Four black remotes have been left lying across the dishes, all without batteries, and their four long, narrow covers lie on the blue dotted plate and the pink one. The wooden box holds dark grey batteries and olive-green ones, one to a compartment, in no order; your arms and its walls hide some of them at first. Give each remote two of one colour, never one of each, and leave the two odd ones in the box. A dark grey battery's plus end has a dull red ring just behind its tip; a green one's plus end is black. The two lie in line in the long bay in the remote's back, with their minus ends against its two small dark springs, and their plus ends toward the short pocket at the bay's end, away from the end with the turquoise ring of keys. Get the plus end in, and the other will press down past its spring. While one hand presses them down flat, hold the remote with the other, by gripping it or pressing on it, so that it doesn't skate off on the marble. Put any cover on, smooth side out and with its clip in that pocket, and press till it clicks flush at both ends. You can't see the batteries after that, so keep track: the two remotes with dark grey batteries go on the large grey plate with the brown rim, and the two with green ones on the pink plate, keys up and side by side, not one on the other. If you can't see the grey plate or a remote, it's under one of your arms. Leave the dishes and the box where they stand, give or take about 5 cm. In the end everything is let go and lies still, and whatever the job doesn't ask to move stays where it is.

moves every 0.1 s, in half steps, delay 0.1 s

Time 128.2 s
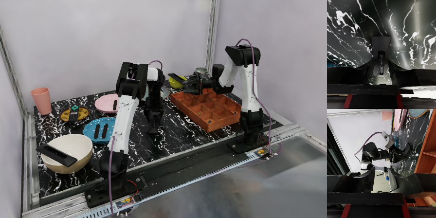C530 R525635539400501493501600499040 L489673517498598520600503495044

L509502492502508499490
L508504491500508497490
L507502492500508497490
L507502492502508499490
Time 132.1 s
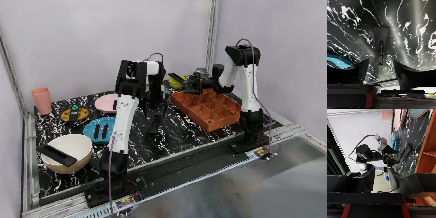C530 R525635539400501493501600499040 L490663515499598518600503492078

L500484510507502499500
L500484510507502499500
L502484509507502499500
L502486509507502499500
L501490507
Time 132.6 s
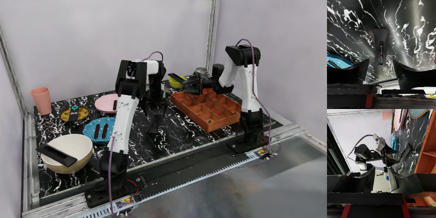C530 R525635539400501493501600499040 L490661515499598519600502492078

L501496504
L500504500
L499508498
L497508497
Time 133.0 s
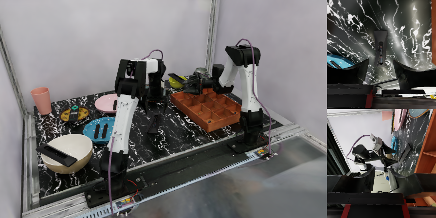C530 R525635539400501493501600499040 L491660516500598522600502491078

L497508497
L499508496
L499508496
L499508496
L497508497
L497508497
L492510496500506487460
L485512494503512475460
L479508494504516463464
L475490505512518454491
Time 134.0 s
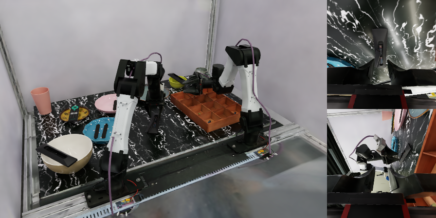C530 R525635539400501493501600499040 L488665513507598518599495488036

L480476516519520451494
L490478513520524448500
L504480512517522461500
L509486511514520463500
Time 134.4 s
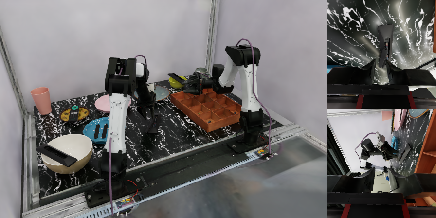C530 R525635539400501493501600499040 L483664514527594522595476482030

L511488507512520464500
L505490503511518463500
L504494502511518463500
L510494502511518463500
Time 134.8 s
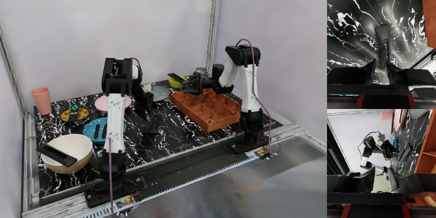C530 R525635539400501493501600499040 L482665514543588522589463474030

L520496502511518463500
L523494502509516470500
L518496500505510478500
L513496500503506485500
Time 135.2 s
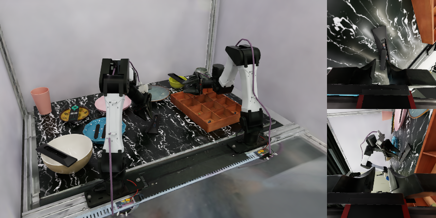C530 R525635539400501493501600499040 L483665514552582523584456468030

L509500498501504489500
L507502497500504490500
L506500498500504490500
L504500499499502493500
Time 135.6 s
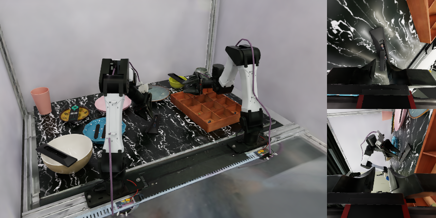C530 R525635539400501493501600499040 L484664514555580523582454466030

L503502497
L503504497
L503506497
L500506497
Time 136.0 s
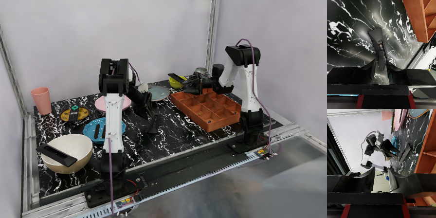C530 R525635539400501493501600499040 L484664514557579523581452466030

L499506498
L499506498
L499506498
L500506500
L506510498498502494500
L512516498497504490500
L513516500496504488500
L513516500498504491500
L511512501501502494500
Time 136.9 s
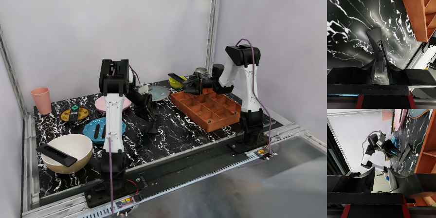C530 R525635539400501493501600499040 L486667514560577520578448466030

L510506502
L510506502
L511506501
L513502503
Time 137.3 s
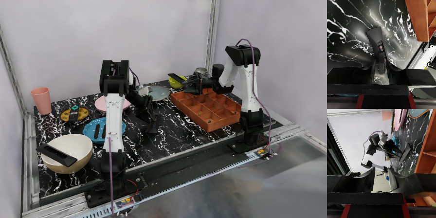C530 R525635539400501493501600499040 L486668514561577521578448465030

L511502501
L508500501
L507500499
L506500498
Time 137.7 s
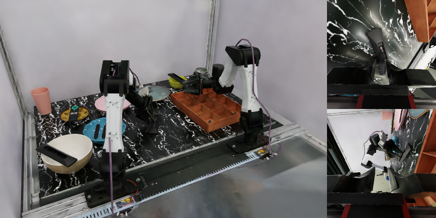C530 R525635539400501493501600499040 L486669514561576522578448465030

L506500498
L506500498
L504500499
L504500499
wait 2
L503500500498500501476
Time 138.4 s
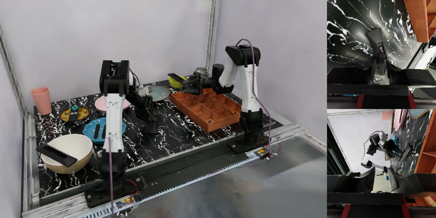C530 R525635539400501493501600499040 L486668514561576522578447465030

L503500500500500500476
L503500500500500500484
L500498500500500500491
L500498500500500500491
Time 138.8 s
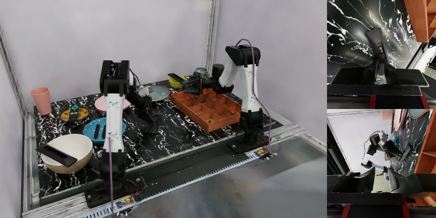C530 R525635539400501493501600499040 L487669514561576521578447466016

L500498500500500500491
L491486502
L481472502
L477462503
L473454504
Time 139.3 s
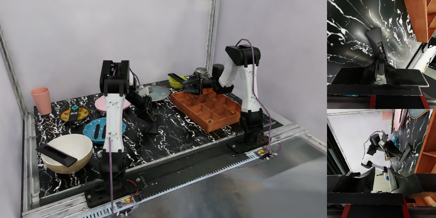C530 R525635539400501493501600499040 L487668513561576520578446466016

L480458511502496512490
L487466513503490523490
L494472515502486534490
L497472518503480542490
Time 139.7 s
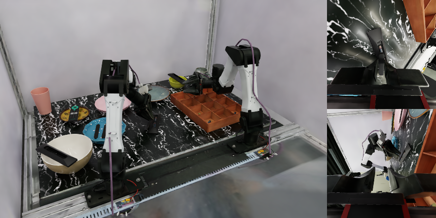C530 R525635539400501493501600499040 L486667514555581520582452470016

L502462522504478546490
L497458525508476548490
L490454529508474548490
L486456527508472548490
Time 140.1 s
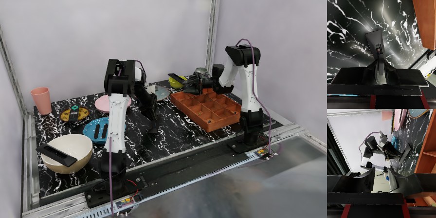C530 R525635539400501493501600499040 L490667515540589522590466474016

L485456525506470549490
L483464524505470550490
L484472518503470552490
L483484517500470551490
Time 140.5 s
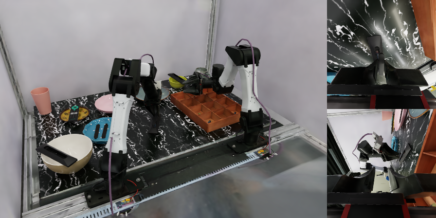C530 R525635539400501493501600499040 L494661520518594529598487483016

L475504507497476541490
L467512501497482531490
L462514500499486521490
L466510502501490514490
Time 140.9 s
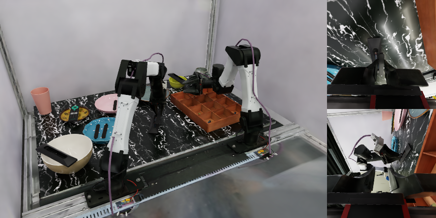C530 R525635539400501493501600499040 L495663520507596527599496488016

L468510502502492512490
L471514503502492512490
L474514506503494510490
L475512510506494511490
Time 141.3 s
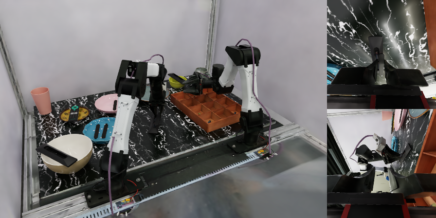C530 R525635539400501493501600499040 L494665519506596526599497489016

L475510510503494510490
L476504512505494509490
L476500512505494509490
L476498512505494509490
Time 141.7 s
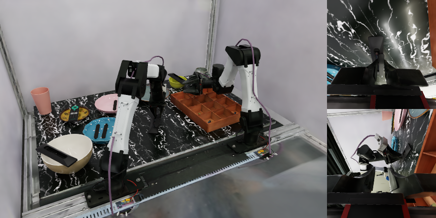C530 R525635539400501493501600499040 L494666518505596526599497489016

L476498512505494509490
L478498510505494509490
L482498509503496507490
L487498506
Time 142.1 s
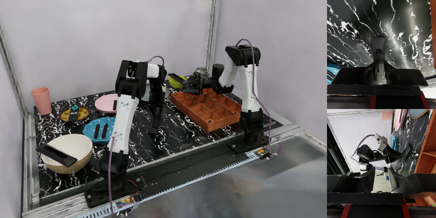C530 R525635539400501493501600499040 L492666519502596528600501490016

L493498503
L497498503
hold
hold
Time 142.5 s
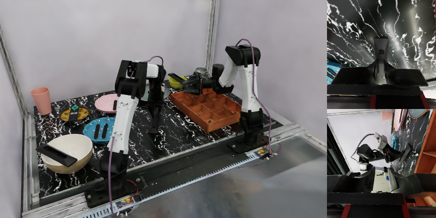C530 R525635539400501493501600499040 L491667520500596528600503491016

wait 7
L501504502
L500510500502498499490
L500512500
L500510500
L499512496
L497512493
L498512491
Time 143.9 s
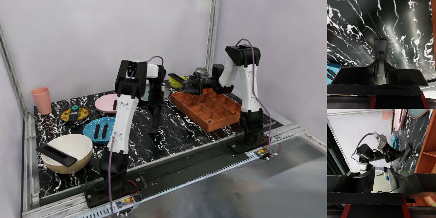C530 R525635539400501493501600499040 L491667521500595530600502492016

L497512490
L498510491
L498506494
hold
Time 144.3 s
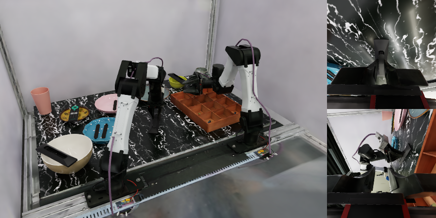C530 R525635539400501493501600499040 L491668520500596529600502492016

hold
L500500500499500498514
L502500499499500498514
L500500500500500500513
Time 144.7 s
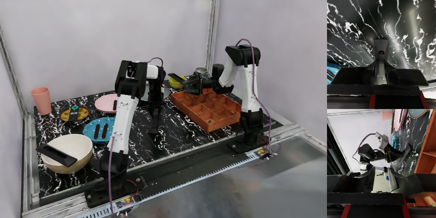C530 R525635539400501493501600499040 L490668520500596529600502493028

hold
hold
hold
L501496502
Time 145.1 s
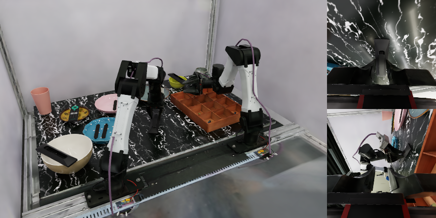C530 R525635539400501493501600499040 L490668520500596528600502493030

L501476502
L501456502
L501456502
L503460503
L503472503494502499477
L502478506490502500477
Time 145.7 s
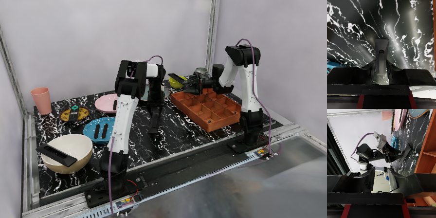C530 R525635539400501493501600499040 L491665521500596528600502493014

L503480513486502501484
L502496509481502502500
L497508497474502503500
L497508490473502504500
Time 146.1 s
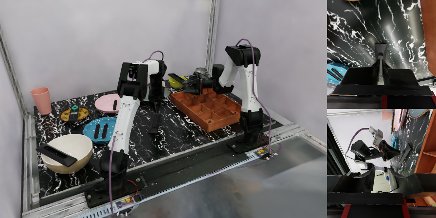C530 R525635539400501493501600499040 L492663526500597526600502493004

L495508484477502503500
L494510477481504502500
L492512471484504503500
L494506479488504502500
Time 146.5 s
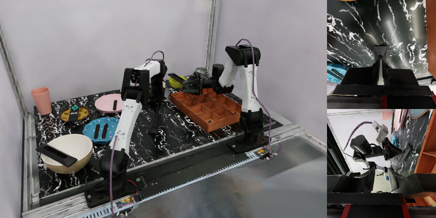C530 R525635539400501493501600499040 L492665526500598520600502493004

L495506484491502502500
L495506484493502501500
L494506487493502501500
L494506487493504501500
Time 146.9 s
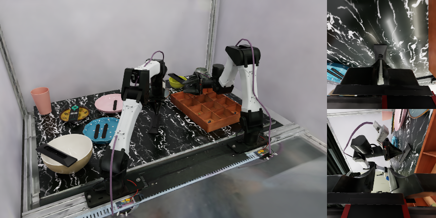C530 R525635539400501493501600499040 L492665525499598518600502493004

L497502490
L497500490
L498500491
L498500494
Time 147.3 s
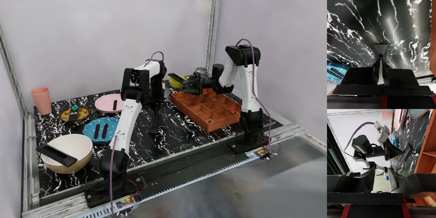C530 R525635539400501493501600499040 L492665524499599516600502492004

hold
hold
hold
L501500504
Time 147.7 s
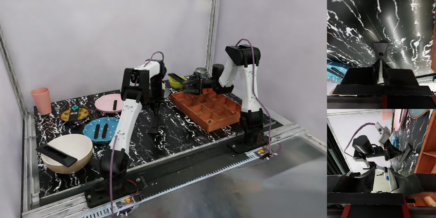C530 R525635539400501493501600499040 L491666523499599515600502491004

L501500504
L501498504
L501498504
L501498504
L501498504
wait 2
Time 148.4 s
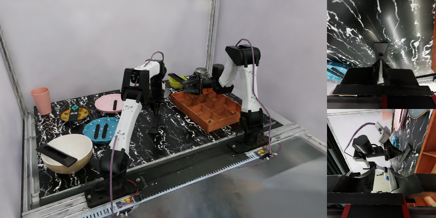C530 R525635539400501493501600499040 L491665524499599516600502491004

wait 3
L497506500
L497510500498498501500
L496514498
L497518497
L497520497497498503500
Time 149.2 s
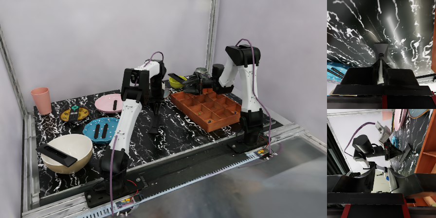C530 R525635539400501493501600499040 L491666524499599516600502491004

L498524494
L496538488490498503500
L493554482485498504500
L491576474479500506500
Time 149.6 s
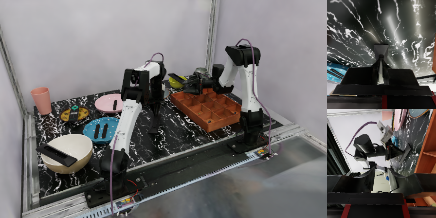C530 R525635539400501493501600499040 L491667524499599515600502491004

L488600463472500510500
L489600458469500510500
L486608454468498511500
L488606453469498510500
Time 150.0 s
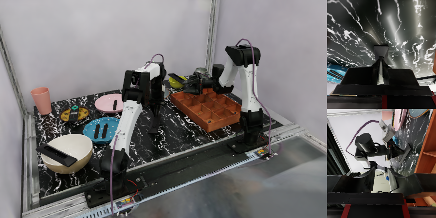C530 R525635539400501493501600499040 L491669525499599513600502491004

L488606453471498508500
L489576465479500506500
L493546475488500504500
L495530481493500503500
